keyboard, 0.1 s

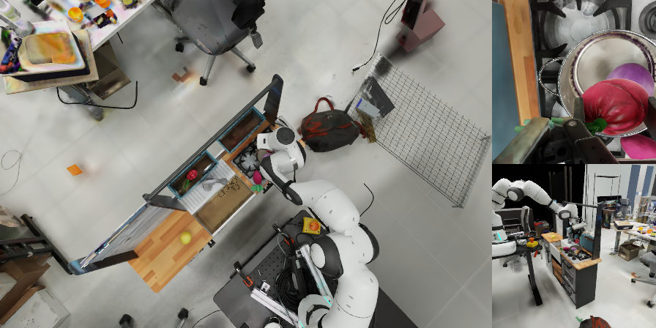R 120 1320 324, -8 99 11, 68 13 -72, 51. Camera 1499, 0 98 18, 100 0 0

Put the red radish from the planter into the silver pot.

> d1 f2 q2 l1 x40
